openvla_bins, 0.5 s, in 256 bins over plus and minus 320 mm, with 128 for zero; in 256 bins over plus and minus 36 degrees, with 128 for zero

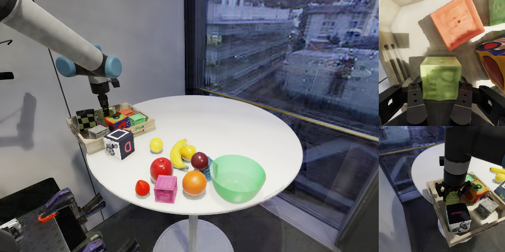R -394 -60 935, 0 87 48, 46 43 -78, 45. Camera 452, 0 -88 -48

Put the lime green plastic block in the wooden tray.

128 130 129 128 127 129 195
